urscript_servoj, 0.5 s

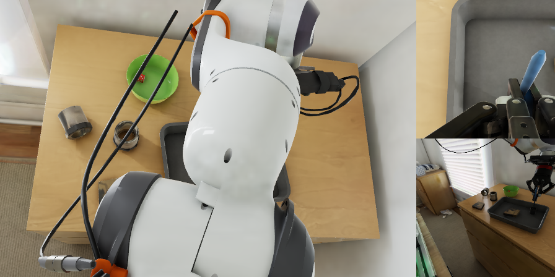R joints -11 61 -14 -56 -7 86 -33, 569 -281 104, -60 -13 -79, -21 98 -1, 7. Camera 287 4 850, 32 -20 -93, 4 -97 23
servoj([-0.1931, 1.0650, -0.2368, -0.9723, -0.1286, 1.4935, -0.5682])
rq_move(234)

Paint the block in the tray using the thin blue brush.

servoj([-0.1869, 1.0026, -0.2365, -1.0043, -0.1356, 1.4497, -0.5725])
rq_move(255)
